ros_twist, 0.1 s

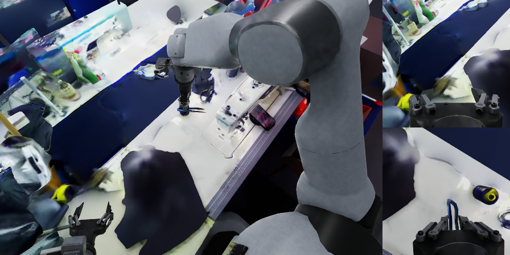R 511 -313 199, 0 0 -100, 53 -85 0, 21. L 495 162 181, 66 -39 -64, -67 -68 -28, 76. Camera 204 14 852, 31 -36 -88, -76 -65 0

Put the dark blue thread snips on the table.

right_twist: {linear: {x: 0.055, y: 0.031, z: -0.084}, angular: {x: -0.01, y: -0.05, z: 0.14}}
right_gripper: {position: 0.000}
left_twist: {linear: {x: -0.071, y: -0.014, z: -0.023}, angular: {x: 0.19, y: 0.15, z: -0.21}}
left_gripper: {position: 0.075}
